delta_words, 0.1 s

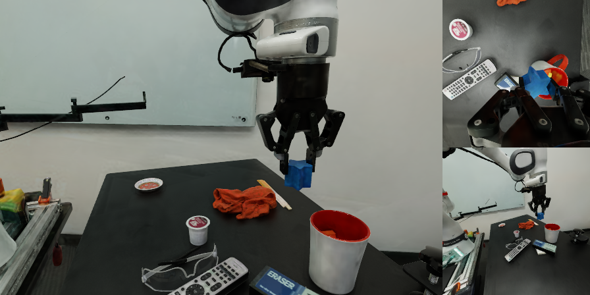R 128 147 388, 4 100 1, 99 -4 11, 42. Camera 346, 0 28 96, 100 0 0

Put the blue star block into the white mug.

R right 62 down 24 near 36 tipnear 1 tipleft 2 close 40
